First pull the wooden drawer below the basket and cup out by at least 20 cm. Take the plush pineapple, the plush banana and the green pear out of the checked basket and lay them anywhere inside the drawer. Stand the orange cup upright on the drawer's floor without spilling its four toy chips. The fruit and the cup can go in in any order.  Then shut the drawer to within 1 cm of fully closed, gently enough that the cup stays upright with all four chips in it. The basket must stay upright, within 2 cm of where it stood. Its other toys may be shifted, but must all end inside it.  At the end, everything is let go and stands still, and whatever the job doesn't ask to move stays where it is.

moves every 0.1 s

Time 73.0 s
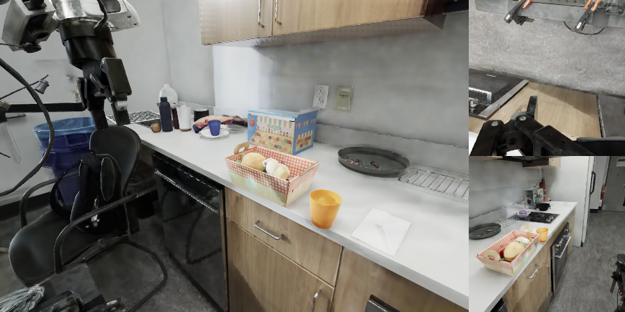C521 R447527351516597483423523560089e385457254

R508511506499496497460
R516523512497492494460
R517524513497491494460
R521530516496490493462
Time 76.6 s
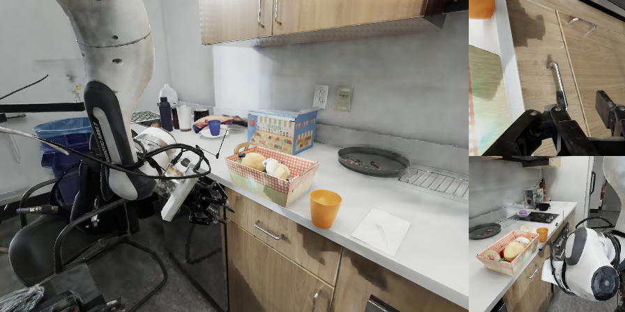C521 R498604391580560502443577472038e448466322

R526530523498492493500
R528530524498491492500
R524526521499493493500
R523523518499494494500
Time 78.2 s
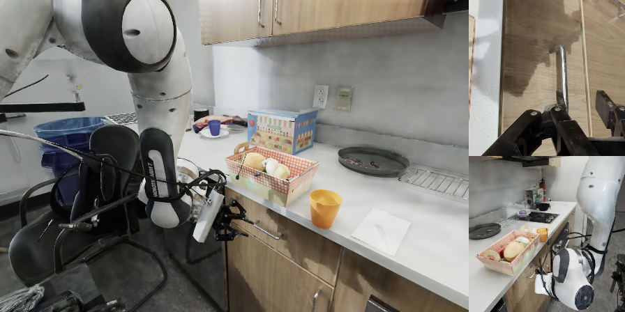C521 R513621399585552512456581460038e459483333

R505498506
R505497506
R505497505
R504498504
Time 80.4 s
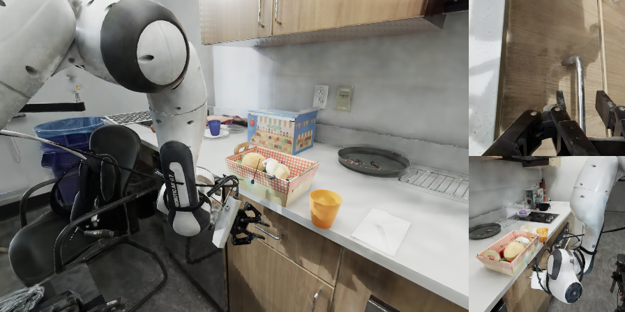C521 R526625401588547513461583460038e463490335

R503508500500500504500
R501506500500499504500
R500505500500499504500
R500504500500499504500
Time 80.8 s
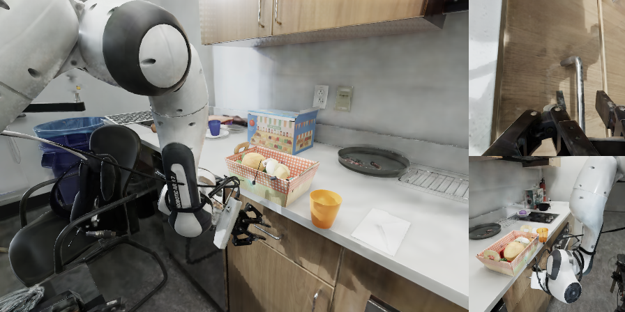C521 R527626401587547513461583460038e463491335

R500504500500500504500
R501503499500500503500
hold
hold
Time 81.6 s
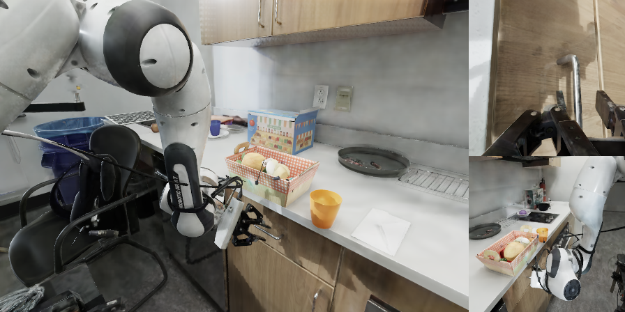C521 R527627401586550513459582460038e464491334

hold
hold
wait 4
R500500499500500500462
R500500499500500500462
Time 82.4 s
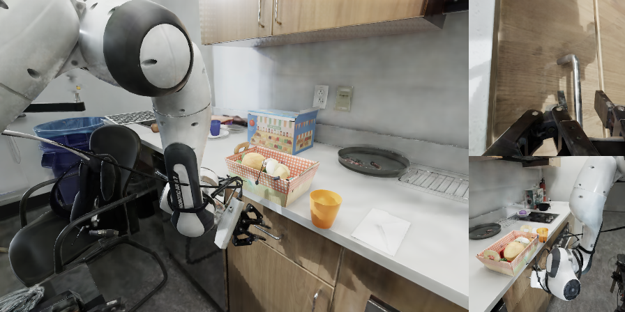C521 R527627401586550513458582460036e464491334

R500500499500500500465
R500500499500500500474
R500500499500500500484
R499502498500500500492
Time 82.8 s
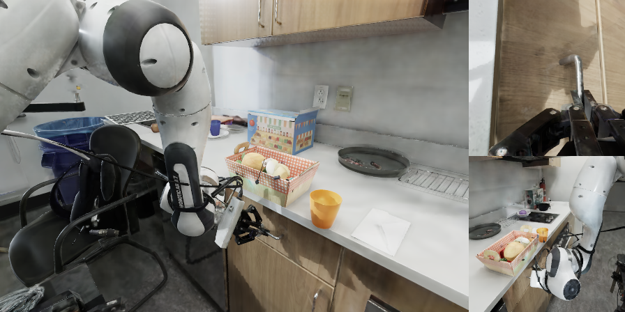C521 R527626401586549513459582460009e464491334

R499502498500500500492
R499502498500500500492
R499502498
R499502498
R499502498
R499502498
R489502489
R479502479
R468502469
R459502460
R454502456
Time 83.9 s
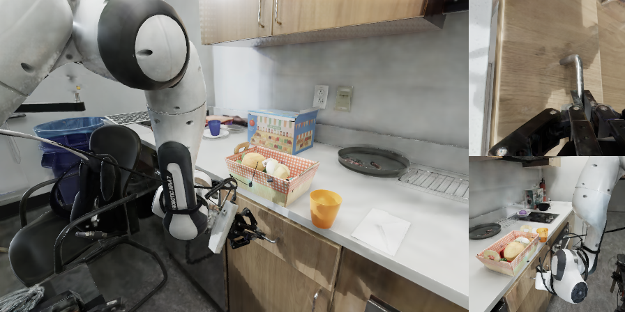C521 R522626396586549514460583460009e463488333

R452502454
R451502453
R452501454
R453501455
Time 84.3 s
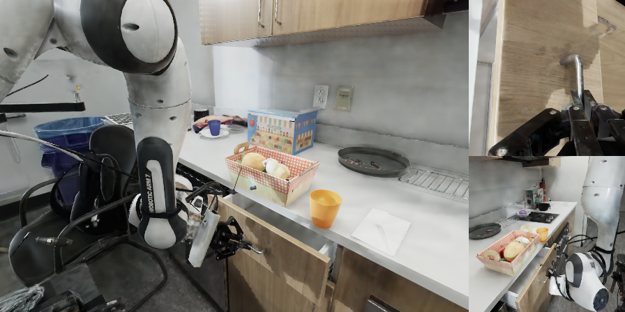C521 R511626385586548514460583460009e459483332

R453501456
R454501456
R454501456
R455501457
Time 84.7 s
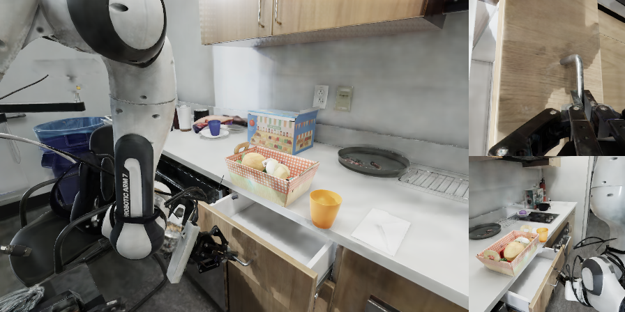C521 R500626375586548514461583460009e456480332

R457501459
R465501467
R469501471
R474501475
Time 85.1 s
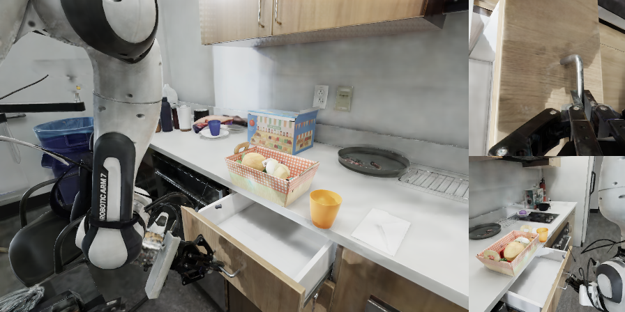C521 R491626367586548515461583460009e453478332

R476501477
R478501479
R480501481
R482501483
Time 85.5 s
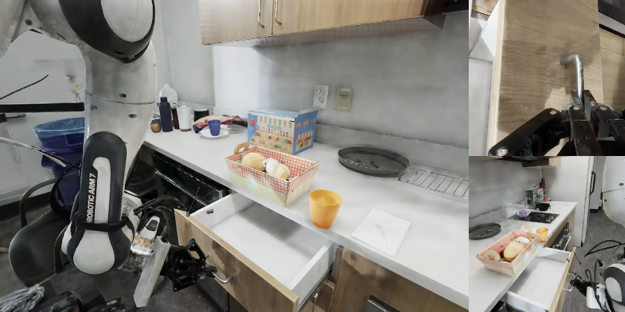C521 R487626363586548515461583460009e452478333

R484501484
R485501485
R485501486
R486501486
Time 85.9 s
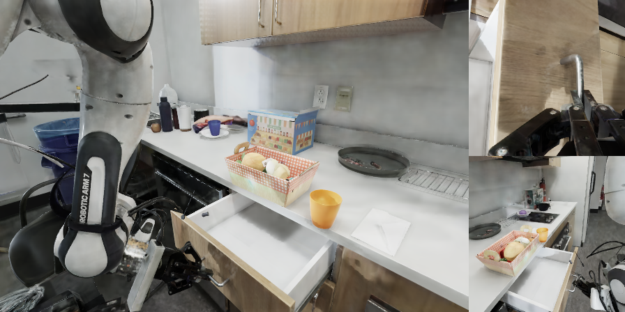C521 R485626360586548515461583460009e451478333

R488501488
R489501490
R491501491
R492501492
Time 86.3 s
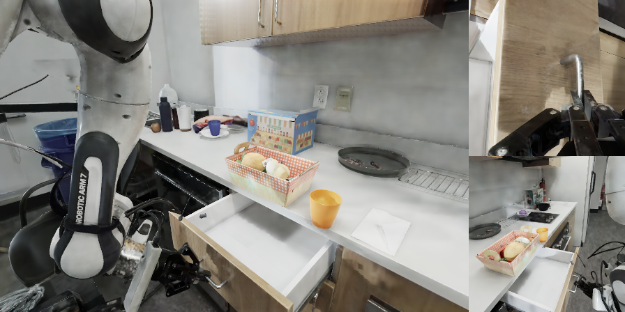C521 R484626359586548515461583460009e451478333

R492501492
R492501492
R492501492
R492501492
R491500491500502502540
R490499490500502502540
R491484491500502501540
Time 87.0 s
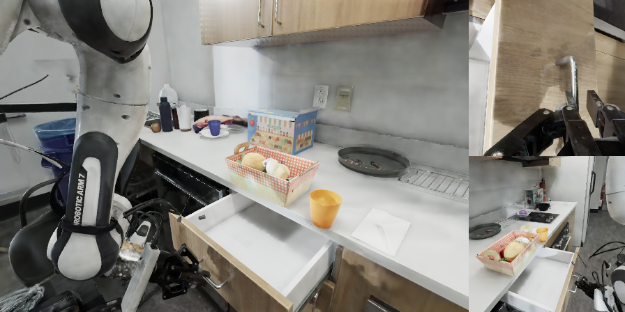C521 R482627358586550514460582459024e450477333

R494468495501502500540
R497450501502503502540
R499435505502503504540
R501422510503504510534
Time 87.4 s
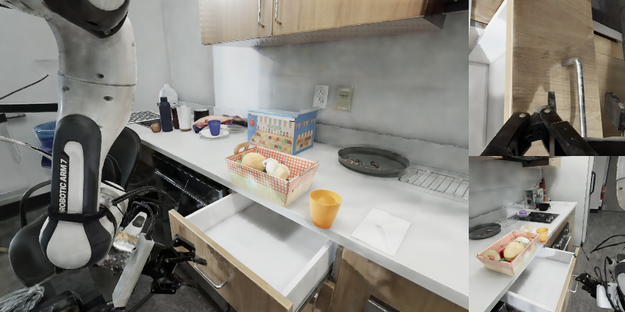C521 R480619358583554512454580460059e445468326

R502414512505506515526
R504429508504505511517
R508427513505505512508
R507430517505505514500
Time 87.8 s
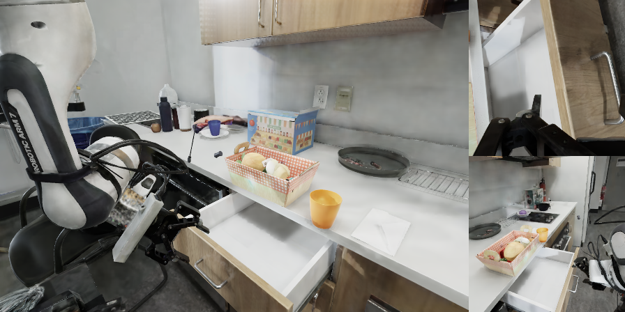C521 R480602362574566508439572466081e430453307

R511428528506506518500
R518424537507507519500
R524425545508506518500
R527429550508505517500
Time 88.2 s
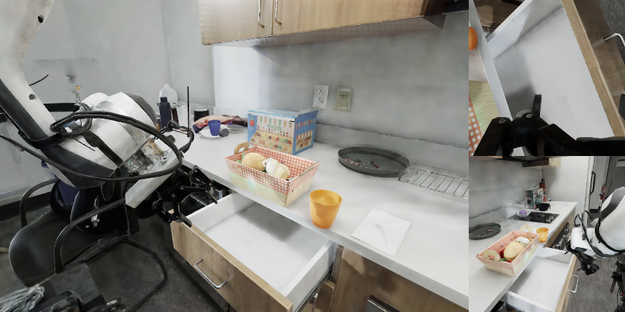C521 R484583371559580505423558475080e418448294

R530437553508505518500
R531444556507505518500
R528455555507504517500
R526465551505503516500
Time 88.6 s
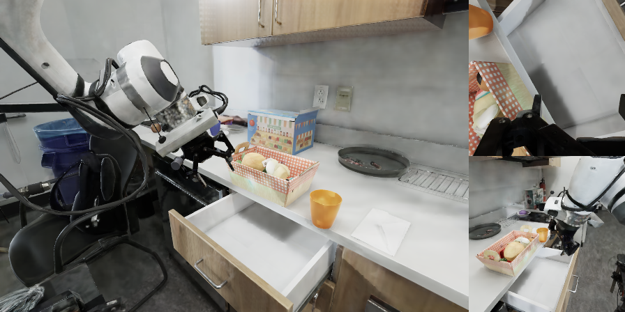C521 R493567384544589508412545484080e418448292

R523474548503503516500
R516484536502502512500
R517487538502502512500
R519488540502503513500
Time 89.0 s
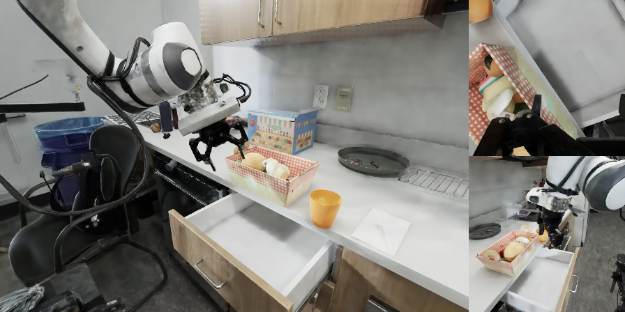C521 R499563394533594509407534488080e424449297

R522485545502504514500
R518487538502503511500
R520489540502503512500
R521492542502503513500
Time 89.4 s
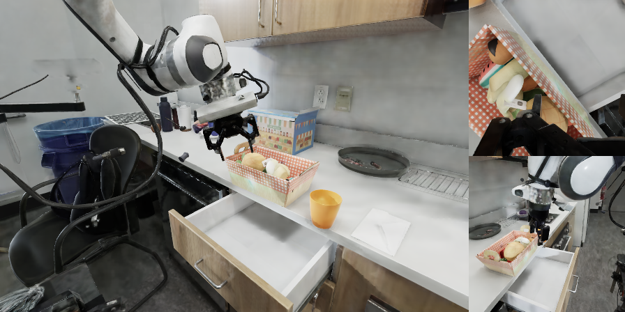C521 R505560402523597510403523493080e432452303

R523491545503503514500
R520492539503502511500
R519494536503502510500
R516495532502501509500
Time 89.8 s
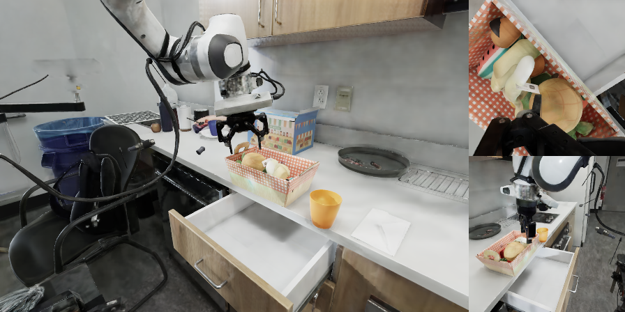C521 R510560410514598511401515497080e439456309

R514494530502501509500
R512494527502501508500
R510493524502501507500
R508493521502500506500
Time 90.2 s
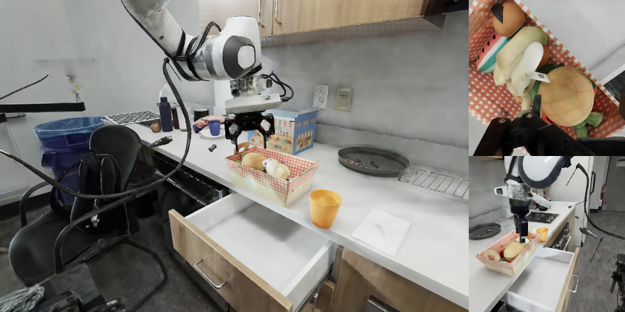C521 R514561416508599512400508499080e445460313

R506492520502500506500
R505492519502500505500
R504492518502500505500
R504492517502500505500
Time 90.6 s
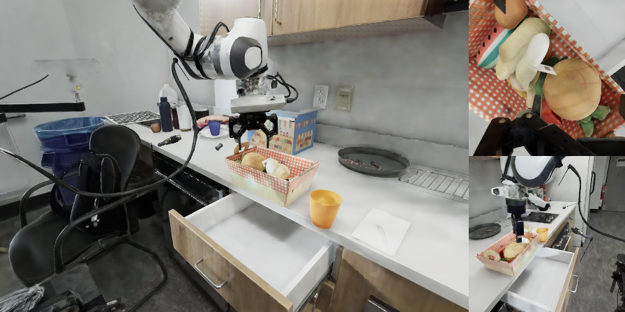C521 R516561419505599512400505501080e448463316

R502492515502499504500
R500491512502499504500
R498491510501499503500
R497490509501499503500
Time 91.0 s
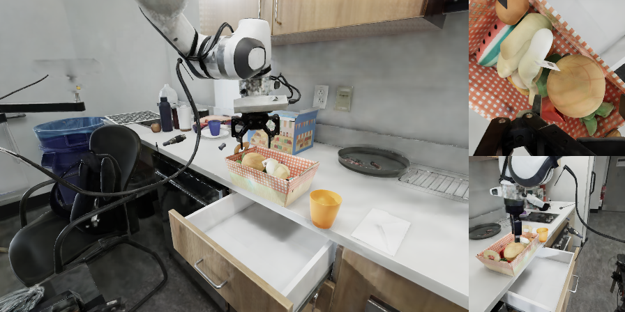C521 R518561420504599512400503501080e449464317

R497490509501499502500
R496490509502499502500
R496492508
R497495505
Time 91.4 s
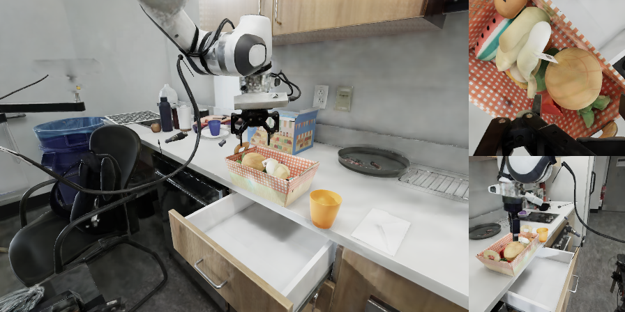C521 R517559422502599514400502501080e449464317

R498498503
R499500501
hold
hold
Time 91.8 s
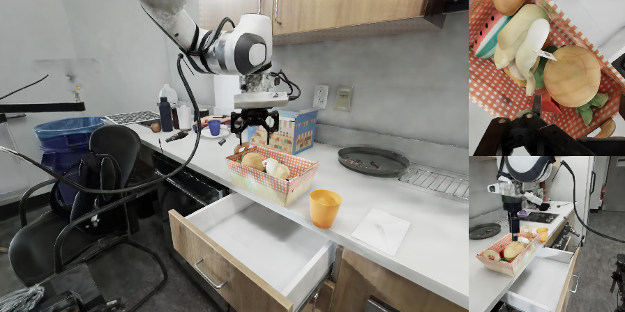C521 R517559422501599514400501500080e450465317

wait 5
R501512500
R502521501
R502526502
R503527503
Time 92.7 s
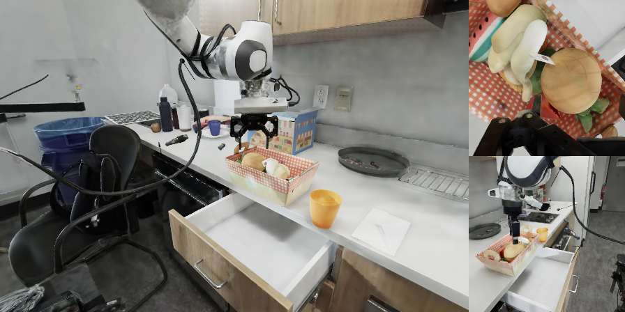C521 R516563423500599513400500500080e451466318

R504524503
R504520502
R504516501
R504513500
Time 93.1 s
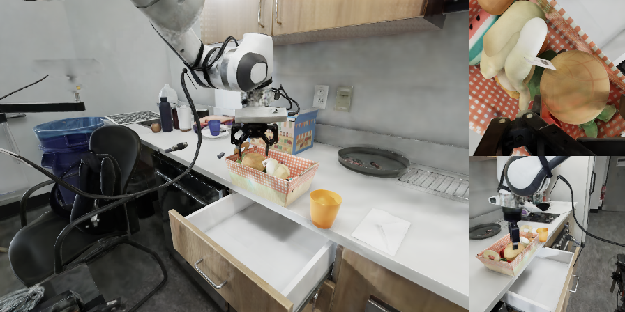C521 R516569424499599513400499500080e453468320

R504512499
R504512499
R504512499
R503510498500500497500
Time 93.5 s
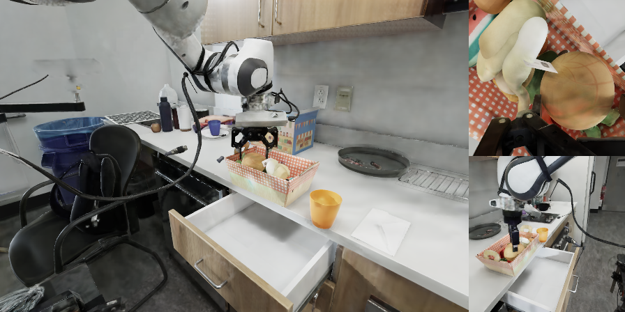C521 R516572424499599514400499500080e453469321

R503507498500500497500
R504505498500500497500
R504503498500500497500
R504503498500500497500
R504503498500500497500
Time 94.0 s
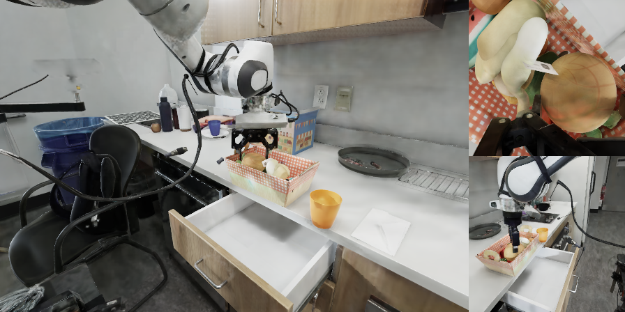C521 R516573424499599514400499500080e454469321

R503503498500499497500
R502502498
R501501498
hold
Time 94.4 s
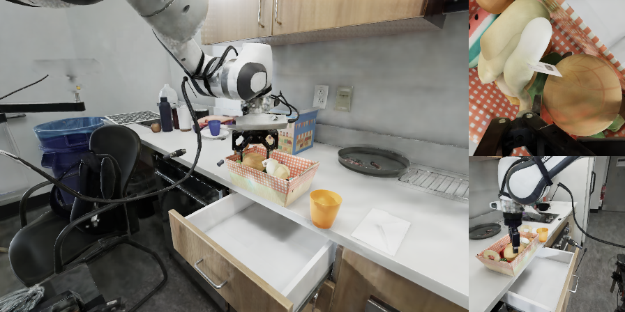C521 R517574424501599514400501499080e453469321

R500499498
R500498498
R499498499
R499498499
R499498499
R499498499
R499499499
hold
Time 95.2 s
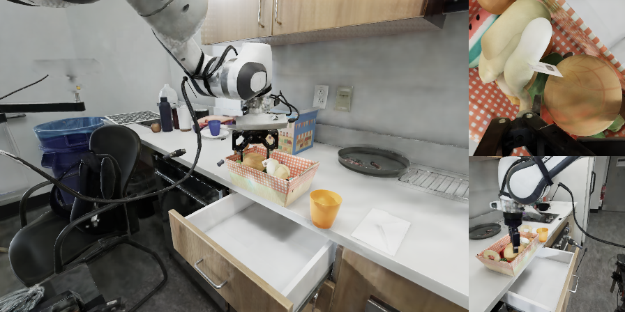C521 R517573424501599514400501499080e453469321

hold
hold
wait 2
R500500500500501500460
R500500500500501500460
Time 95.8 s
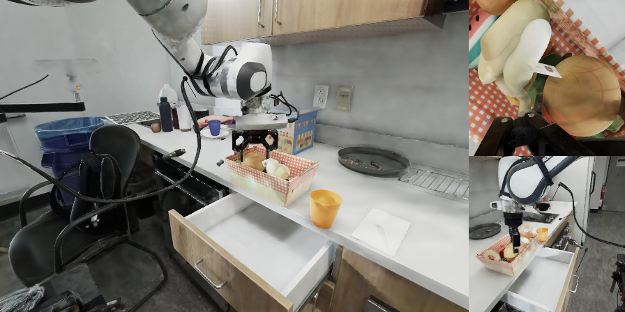C521 R517573424501599514400501499073e453469321

R500500500500501500460
R500500500500501500460
R500500500500500500460
R500500500500500500460
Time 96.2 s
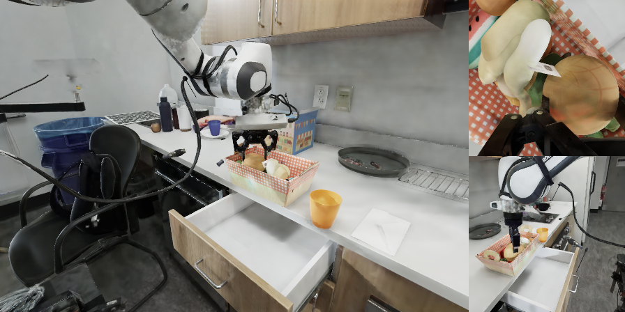C521 R517573424501599514400501500066e453469321

R500500500500500500460
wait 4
R499484499
R497468497
R490452492
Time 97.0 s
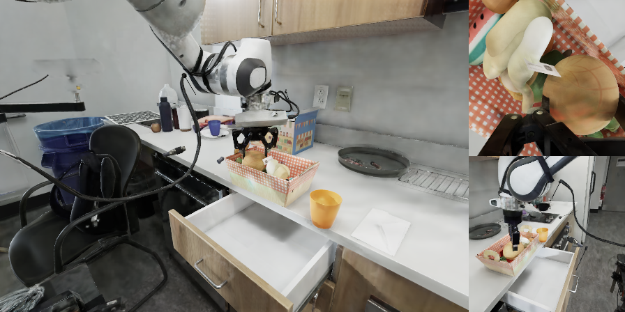C521 R517569424502599514400502500066e452467320

R482442486
R470452479499504502490
R459466474500507503490
R452480471500509504490
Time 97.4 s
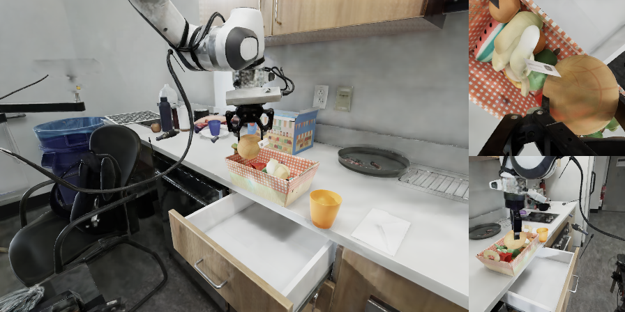C521 R514556420505599514400504503066e446461315

R461491476500506504490
R462499476500507503490
R461505477501508502490
R457508476502509502490
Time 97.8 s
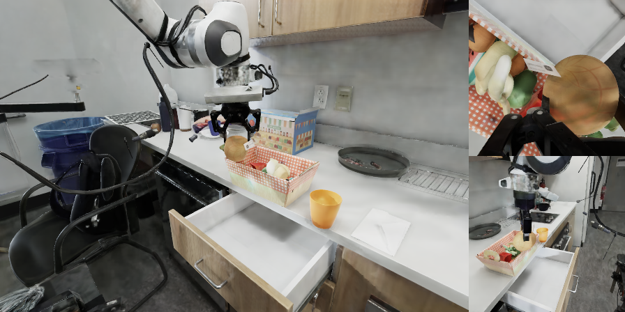C521 R502555411504599512401503512066e437455308

R464506482502507502490
R467512483502508502490
R470520484502510502490
R468528484503511502490
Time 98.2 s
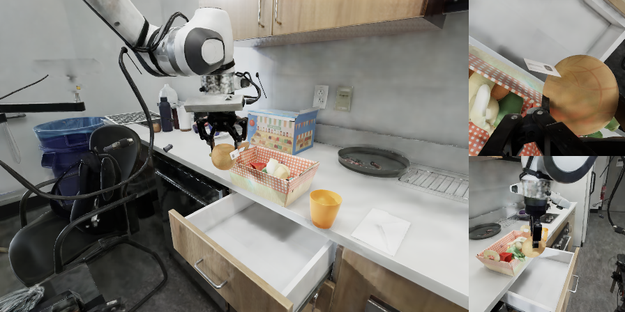C521 R493560405505599511402503521065e431452303

R474523490503508502490
R480527494502508502490
R485531497502509501490
R488538499502510501490
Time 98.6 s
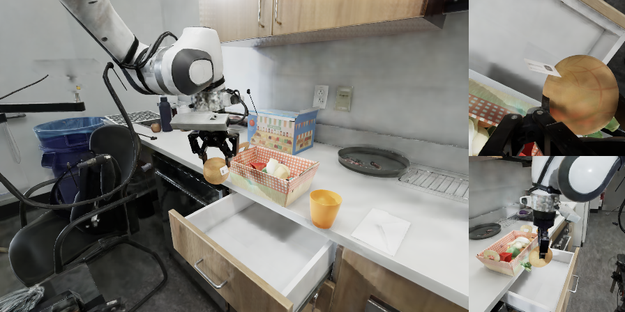C521 R488569401505599512405502530065e430451302

R491532502502507501490
R496536505501506501490
R499540507501507501490
R501546509501507501490
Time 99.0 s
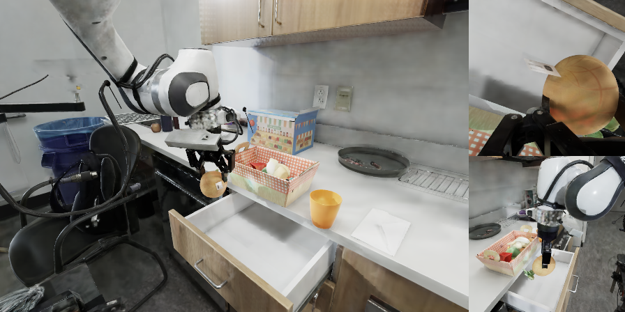C521 R486580400506599512407501537065e432453305

R501538509501506501490
R502540509500506501490
R503542509500506501490
R503547509501507500490
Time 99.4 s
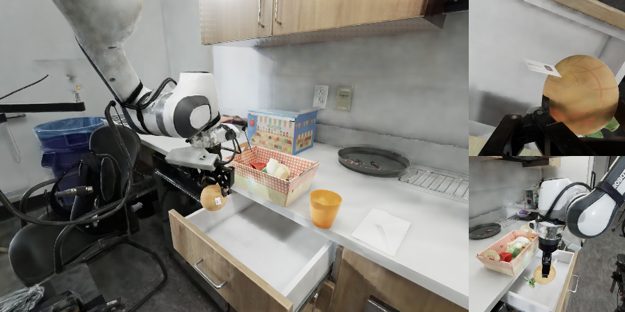C521 R486591400506599512410501544065e437456310

R503539509501506500490
R502541509501504501490
R503543509
R503545509
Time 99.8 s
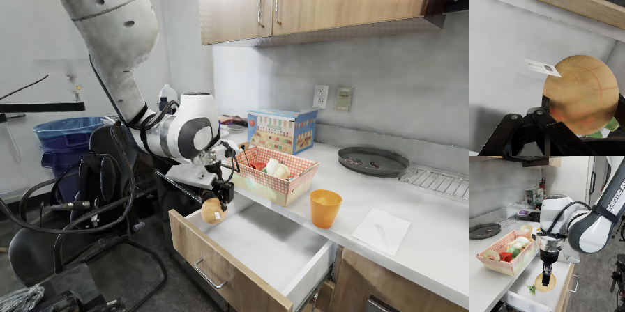C521 R485603399507599512412500547065e442460316

R504539509
R504536510
R505532512
R506528513
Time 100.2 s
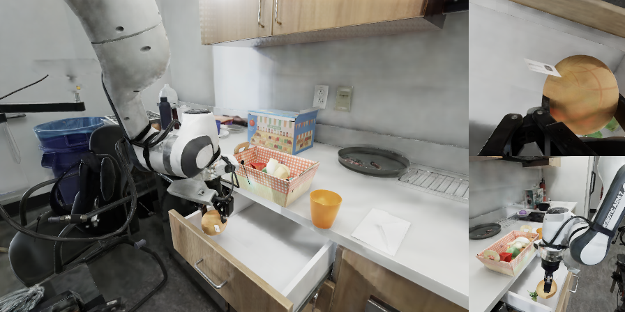C521 R485613399506599512412500548065e446465321

R506525513
R506522512
R506519512
R506517512
